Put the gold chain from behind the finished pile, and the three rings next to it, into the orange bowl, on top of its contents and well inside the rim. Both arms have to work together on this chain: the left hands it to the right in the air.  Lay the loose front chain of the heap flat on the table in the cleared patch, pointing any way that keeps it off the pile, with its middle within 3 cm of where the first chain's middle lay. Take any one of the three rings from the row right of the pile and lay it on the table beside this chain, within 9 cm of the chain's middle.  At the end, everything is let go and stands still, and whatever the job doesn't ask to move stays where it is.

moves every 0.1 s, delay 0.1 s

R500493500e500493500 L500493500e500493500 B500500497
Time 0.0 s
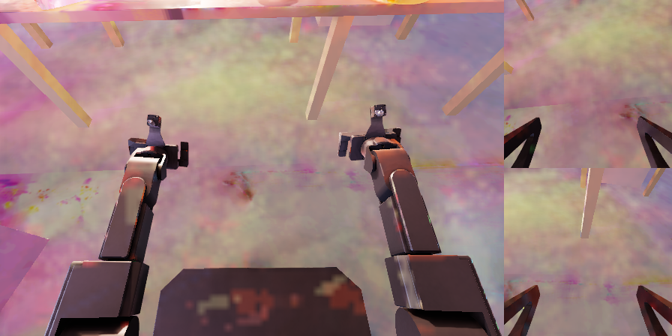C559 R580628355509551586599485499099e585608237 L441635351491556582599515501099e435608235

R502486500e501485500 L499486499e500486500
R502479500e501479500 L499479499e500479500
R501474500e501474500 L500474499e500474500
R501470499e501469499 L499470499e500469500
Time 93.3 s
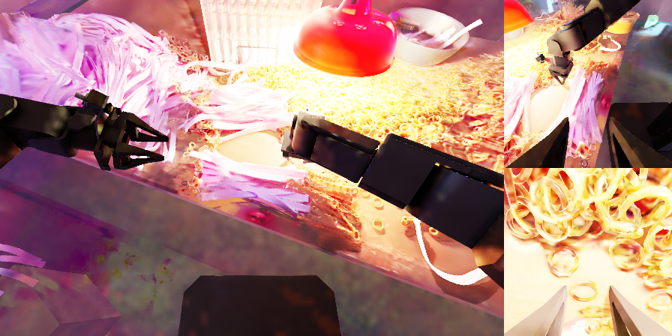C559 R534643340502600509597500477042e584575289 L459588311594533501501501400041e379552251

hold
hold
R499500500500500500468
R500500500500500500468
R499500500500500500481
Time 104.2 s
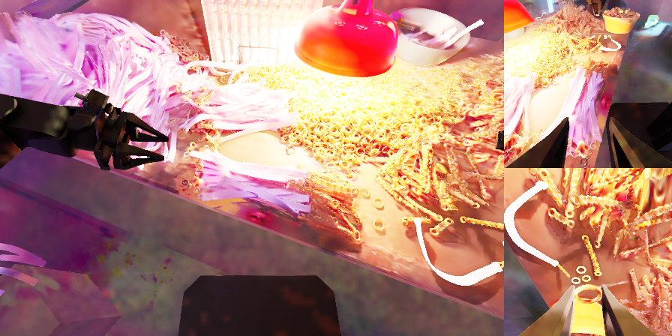C559 R638600296512599496550497586026e648512236 L459588311594533501501501400041e379552251

R562492455500505495490
R560495450499505495490
R559496447499505494490
R556497445499505495490
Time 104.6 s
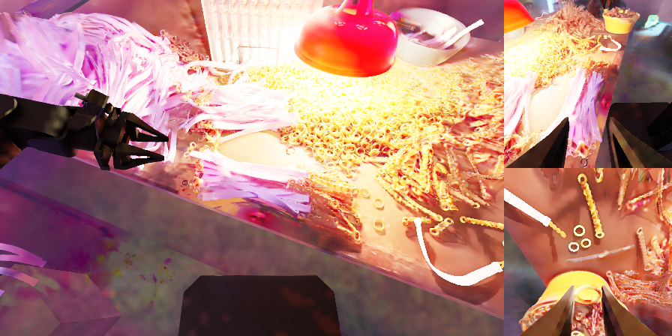C559 R661597280518598497552492585026e648504223 L459588311594533501501501400041e379552251

R556497444499505495490
R554497446499505495490e495480487
R552497448499505495490e495482493
R546501457498503494490
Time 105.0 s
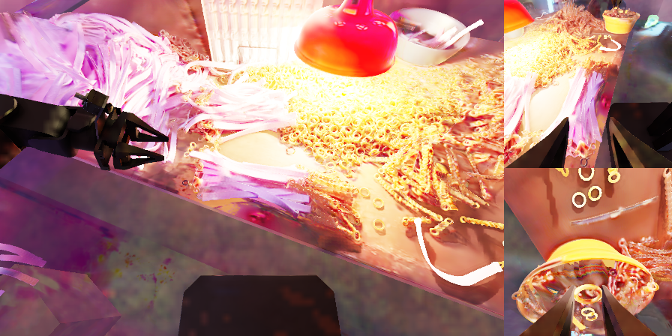C559 R681598259523597495555491583026e647499215 L459588311594533501501501400041e379552251

R539505473501504495490
R529516478499502498490
R526521482
R516522492
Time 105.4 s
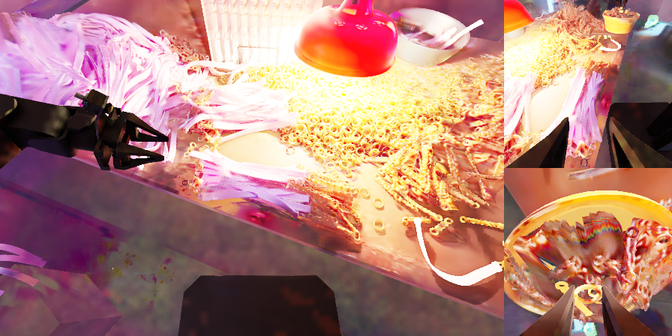C559 R695602248527596496557488581026e647497216 L459588311594533501501501400041e379552251

R509519497
R505510499
R503503500
R502500502
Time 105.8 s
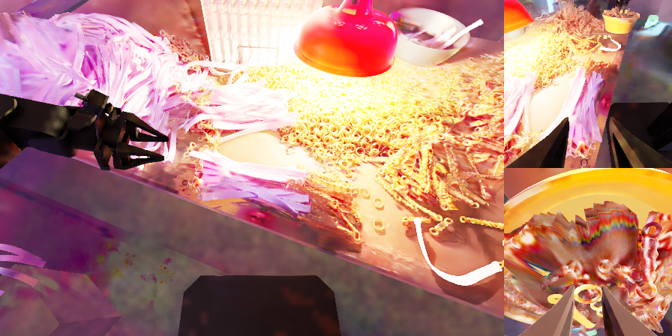C559 R698608246528596494557489582026e648501221 L459588311594533501501501400041e379552251

R501500502
R501500503
R501500502
R501500502
R500500502
R500500503
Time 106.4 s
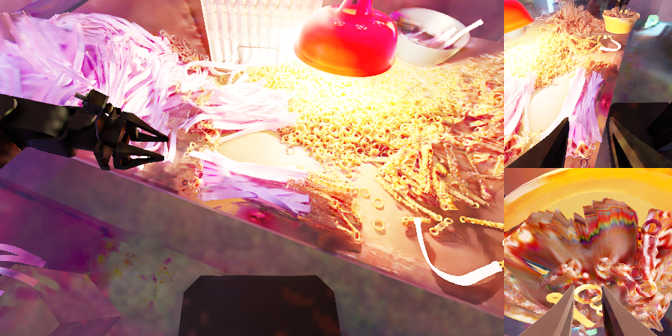C559 R699608246528596494557489581026e648501221 L459588311594533501501501400041e379552251

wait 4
R500500500500500500514
R500500500500500500514
R500500500500500500512
hold
